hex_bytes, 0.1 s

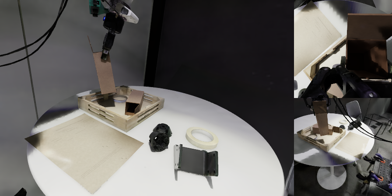R -174 85 633, -25 95 -16, -30 8 95, 64. Camera 313, 4 36 93, 99 -12 0

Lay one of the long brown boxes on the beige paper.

81478B80983574D889B7B
